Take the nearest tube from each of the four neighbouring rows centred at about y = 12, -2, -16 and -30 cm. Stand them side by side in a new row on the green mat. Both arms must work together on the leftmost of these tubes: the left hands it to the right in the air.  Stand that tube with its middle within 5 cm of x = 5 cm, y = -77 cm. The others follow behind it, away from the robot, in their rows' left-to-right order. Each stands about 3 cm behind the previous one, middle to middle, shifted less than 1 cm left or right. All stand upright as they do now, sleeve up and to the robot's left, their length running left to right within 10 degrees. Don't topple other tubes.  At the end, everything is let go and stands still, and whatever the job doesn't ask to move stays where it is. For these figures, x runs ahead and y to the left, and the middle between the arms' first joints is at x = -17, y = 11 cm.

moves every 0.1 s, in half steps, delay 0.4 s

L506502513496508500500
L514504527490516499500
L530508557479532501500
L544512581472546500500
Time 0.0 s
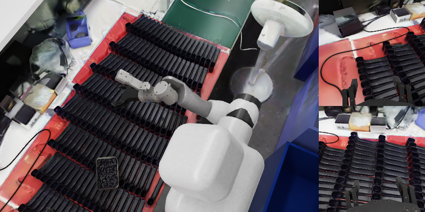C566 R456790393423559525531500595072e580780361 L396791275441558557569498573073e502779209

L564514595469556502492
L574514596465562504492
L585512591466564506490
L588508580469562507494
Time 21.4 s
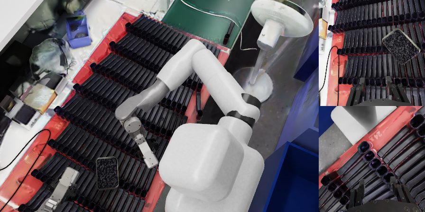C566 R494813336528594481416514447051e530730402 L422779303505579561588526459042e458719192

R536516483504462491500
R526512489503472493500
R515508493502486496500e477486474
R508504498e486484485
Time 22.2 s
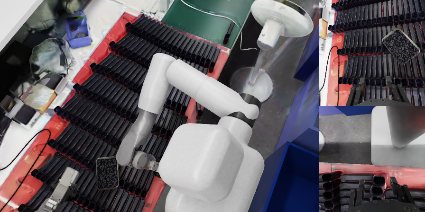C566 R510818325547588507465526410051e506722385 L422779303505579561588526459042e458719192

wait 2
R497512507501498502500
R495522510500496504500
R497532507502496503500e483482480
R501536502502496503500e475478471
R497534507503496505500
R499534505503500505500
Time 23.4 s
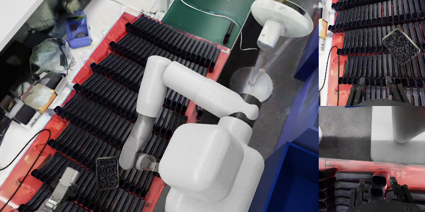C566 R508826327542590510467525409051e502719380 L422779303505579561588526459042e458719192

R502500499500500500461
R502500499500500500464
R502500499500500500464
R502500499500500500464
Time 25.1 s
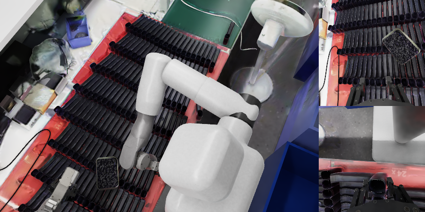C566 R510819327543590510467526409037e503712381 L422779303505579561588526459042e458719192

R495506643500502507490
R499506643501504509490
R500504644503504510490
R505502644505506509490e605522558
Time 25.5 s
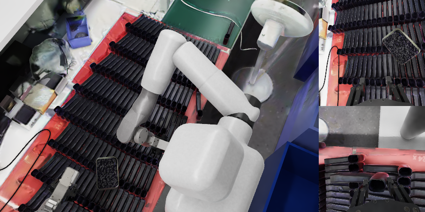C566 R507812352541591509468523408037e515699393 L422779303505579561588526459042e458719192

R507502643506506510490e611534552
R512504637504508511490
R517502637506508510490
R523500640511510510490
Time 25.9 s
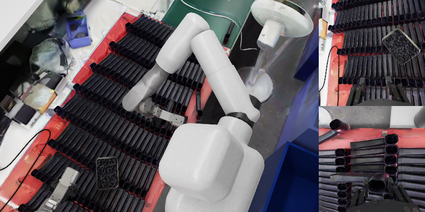C566 R507813378536593510467523408037e530697404 L422779303505579561588526459042e458719192

R531500640511510510490e593536514
R537500639511512510490e591540511
R544500635511514510490
R551498631511514507490
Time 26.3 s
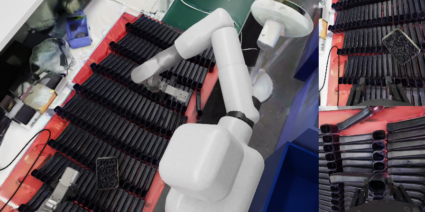C566 R510813410528595515462526411037e552703412 L422779303505579561588526459042e458719192

R556498632513514506490
R563498628515512505490
R570498624515512502490
R579498620513512499490
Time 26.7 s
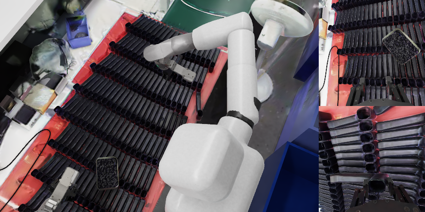C566 R518813438524595521455530416037e567708413 L422779303505579561588526459042e458719192

R586498616511512496490
R598498609510508489490
R608498603508506486490
R618498588505504478490
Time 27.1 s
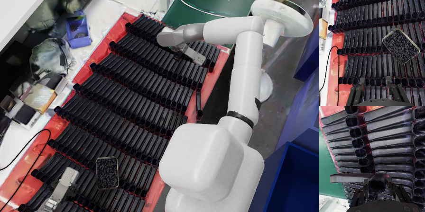C566 R530813461523593529449537422036e573710412 L422779303505579561588526459042e458719192

R624498582504502472490
R620504563499496468490
R619508550496494465490e471536501
R589510531496494474490e484536500
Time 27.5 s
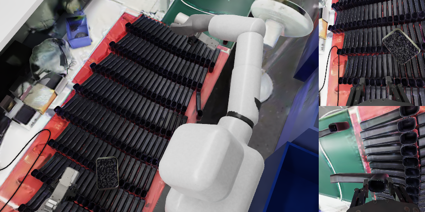C566 R552813484533588534451547427036e572712412 L422779303505579561588526459042e458719192

R557516513495496484490
R524508504498496492490
R509500504
hold
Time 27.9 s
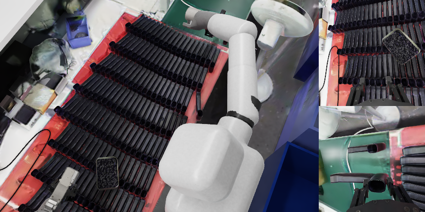C566 R572814494548581534463554424036e567715413 L422779303505579561588526459042e458719192

hold
hold
hold
R505510504
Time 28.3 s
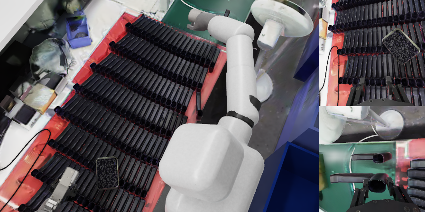C566 R577815495551579534468554423036e566718413 L422779303505579561588526459042e458719192

R507522508502500499490
R514538515505498497490
R519552519507498496490
R518550510
R511544503
R507532500
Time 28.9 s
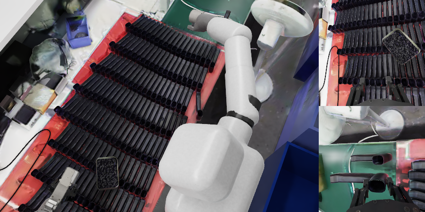C566 R578820497551578535468556423036e563722412 L422779303505579561588526459042e458719192

R507524500
R505516501
R504512502
R501508502
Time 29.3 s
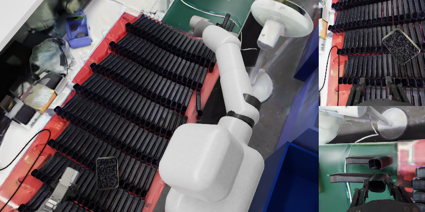C566 R580828498552577537469557424036e558731411 L422779303505579561588526459042e458719192

R501506502
R499506498500500500514
R498506497498500501514
R498506497498500501512
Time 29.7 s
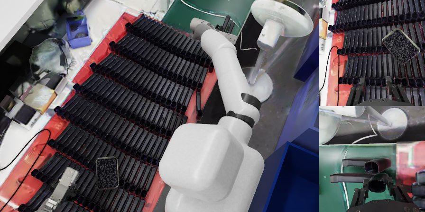C566 R581831499552577537469558424036e556736409 L422779303505579561588526459042e458719192

hold
hold
hold
hold
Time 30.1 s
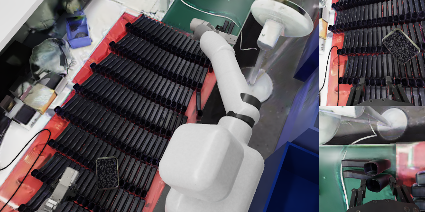C566 R581832499552577537469557424047e555738408 L422779303505579561588526459042e458719192

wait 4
R495484496
R491470493
R470442485499506510500
R452424478501512518500
R416428462502514534500
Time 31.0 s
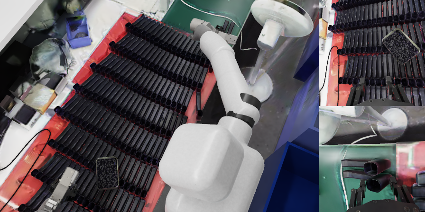C566 R581831499553577537469558424048e556737408 L422779303505579561588526459042e458719192

R389444443501512544500
R382470424497504542500
R388490411496496535500
R400504397492490526500
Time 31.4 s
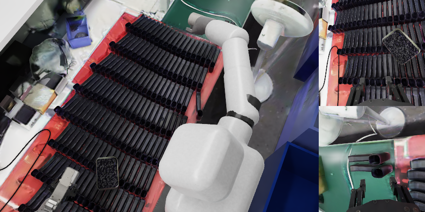C566 R575820495549580535461556427048e565721412 L422779303505579561588526459042e458719192

R411508390492488519500
R419508385493488516500
R426508381493488511500
R433506377492488510500
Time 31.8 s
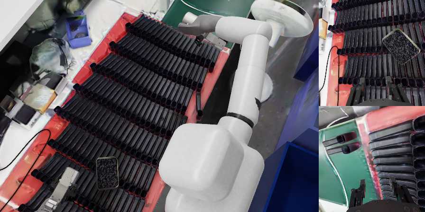C566 R553815479528590533447543427048e580713411 L422779303505579561588526459042e458719192

R436504375491488508500
R447502373491488505500
R448502370493488504500
R456502365494488501500
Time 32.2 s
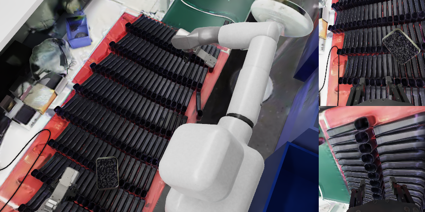C566 R537816456517594530449534421048e586712409 L422779303505579561588526459042e458719192

R466504362493486500500
R475504361493486497500e470518509
R481502360494488494500e458524511
R489504353491486493500
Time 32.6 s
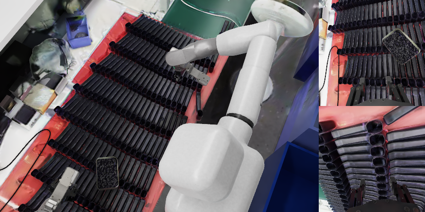C566 R526816431511596526453528417048e585713409 L422779303505579561588526459042e458719192

R495504356493484492500
R503502358495484491500
R512504357495482491500
R519510369496482493500
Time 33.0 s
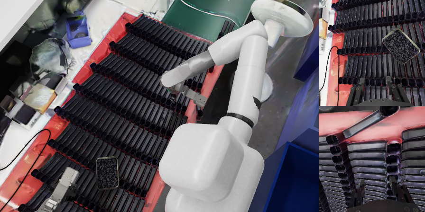C566 R521817403511596524459526412048e577715411 L422779303505579561588526459042e458719192

R521512384499482494500
R519510423499488494500e394490482
R513508452500490496500
R505504481
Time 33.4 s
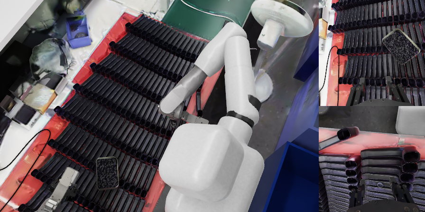C566 R521817375514597522469525408048e561719413 L422779303505579561588526459042e458719192

R505502492
R504500500
R504500500
R504500500
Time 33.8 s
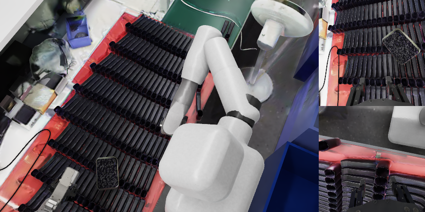C566 R523819361515596522476525406048e543719410 L422779303505579561588526459042e458719192

R504500500
R504500500
hold
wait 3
R500510500502498503500
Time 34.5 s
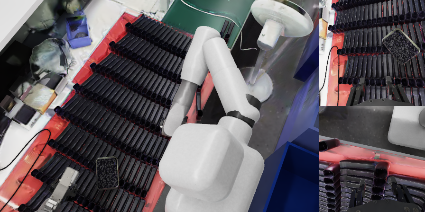C566 R524819360515596522477525406048e542719410 L422779303505579561588526459042e458719192

R497520499502498508500
R502528496502498511500
R502532496503498512500e474498492
R507534496503498512500e470500490
R499532503507498515500
R504528500503500512500
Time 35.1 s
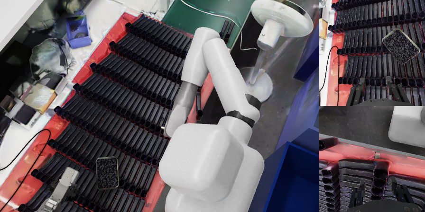C566 R523822361510596524477526406048e541720410 L422779303505579561588526459042e458719192

R506526499503500510500
R504516500502500503460
R503506498500500500460
R498502501500500500463
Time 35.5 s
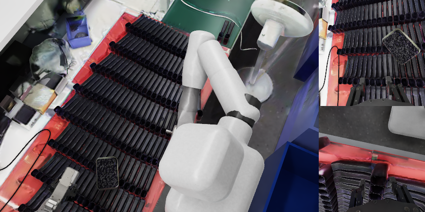C566 R523828360500596527475526407048e538722408 L422779303505579561588526459042e458719192

R497502499500500500464
R497500499500500500464
R498500501
R498502501
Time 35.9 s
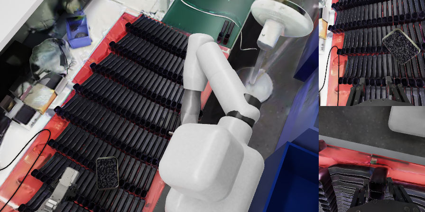C566 R524831360497596528474526407036e537724408 L422779303505579561588526459042e458719192

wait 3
R496488500498500497490
R496474500498500492490
R488446503496500486490
R486426504493500481490
R469422530491504485490
R461426556490508487490e551418516
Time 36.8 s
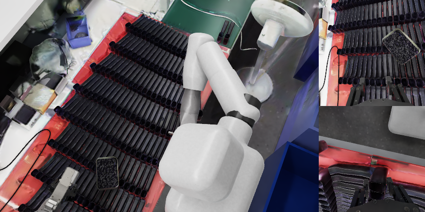C566 R524830360500596527475526407036e538723408 L422779303505579561588526459042e458719192

R455454600496512500490e585436517
R454478633500514512490
R475496641504516514490
R482502641508514514490
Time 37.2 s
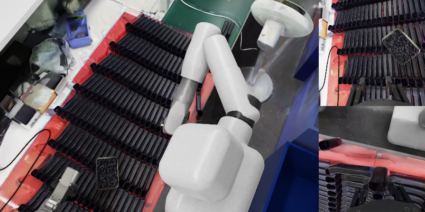C566 R524817363516597520478523405036e544713410 L422779303505579561588526459042e458719192

R495504639509512511490
R499500643510512513490e594528490
R512500640510514513490e588530484
R520502638507516512490
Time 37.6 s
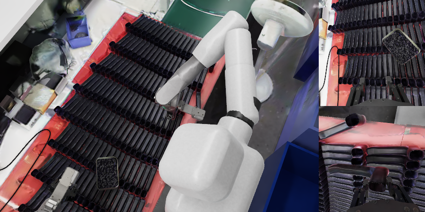C566 R516813388511598519470522407036e563706413 L422779303505579561588526459042e458719192

R528502635505516509490
R532500639508518509490
R539496638508518509490
R545496634507516508490
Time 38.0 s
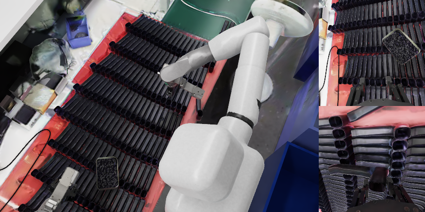C566 R516813416504597525462524411036e580710411 L422779303505579561588526459042e458719192

R553496634507516508490
R558496631507516508490
R566494626507514508490
R571496623506512506490
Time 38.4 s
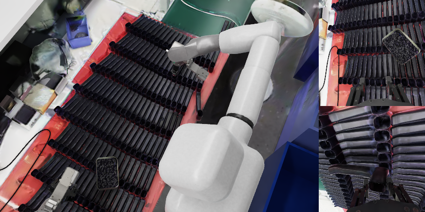C566 R523814443501596529451525416036e589711408 L422779303505579561588526459042e458719192

R585498617505508504490
R590496614507504503490
R598498605505498497490
R605500598505492492490
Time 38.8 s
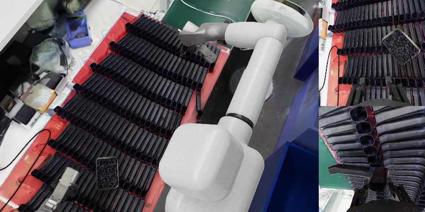C566 R534813469498595532443525422036e591712407 L422779303505579561588526459042e458719192

R606506579504482484490
R608512563504474476490
R577514538501478478490e476518507
R552512520499484482490e486518504
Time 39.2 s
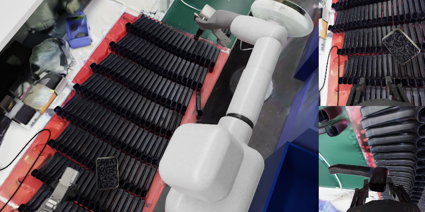C566 R552813490496594535444527422036e590712408 L422779303505579561588526459042e458719192

R517508506499492494490
R508504502
R498500501
hold
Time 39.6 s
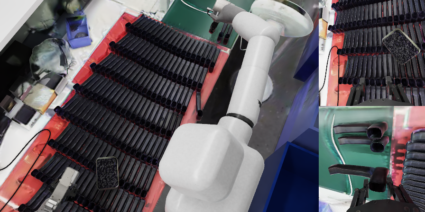C566 R570815502503593536462535414035e585714410 L422779303505579561588526459042e458719192

R498498504
hold
hold
hold
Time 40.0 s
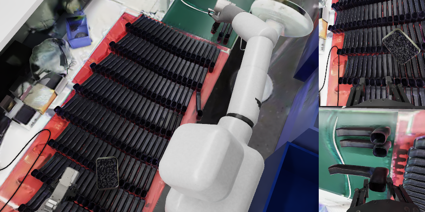C566 R571816502504593536463535414035e584715410 L422779303505579561588526459042e458719192

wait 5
R503510501
R504522502
R512544504498498497490
R517558506497498495490
R520554502498498492490
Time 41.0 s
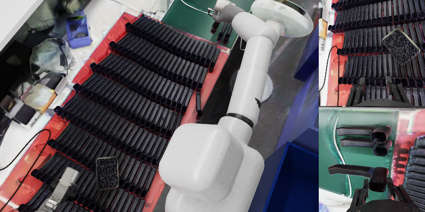C566 R570816502503593536463535414035e583715410 L422779303505579561588526459042e458719192

R521544499499500494490
R515532498
R512524500
R507516500
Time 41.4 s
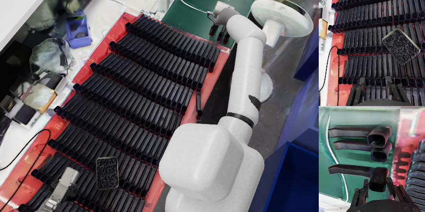C566 R571826503503594535464534413035e576721411 L422779303505579561588526459042e458719192

R507512500
R505510501
R504508500
R503506498499500498515
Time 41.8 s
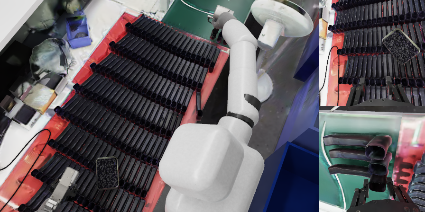C566 R572830503504594535464534413035e572727411 L422779303505579561588526459042e458719192

R501506495499498498515
R500504496499498498513
hold
R504500500
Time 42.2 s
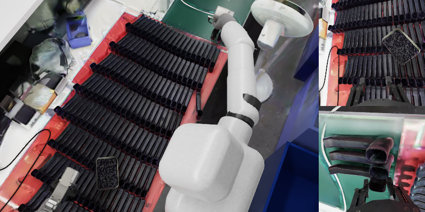C566 R573831504504593535463534413036e570730411 L422779303505579561588526459042e458719192

hold
hold
hold
hold
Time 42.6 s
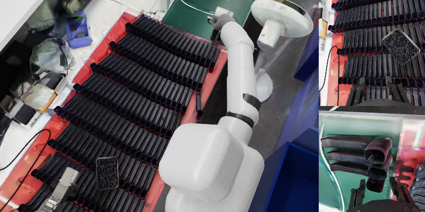C566 R573832504504594535464534413049e570729411 L422779303505579561588526459042e458719192

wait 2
R500484496
R499468494
R485438483499512514500
R469422467499524526500
R444432438497530530500
R421452412494530532500
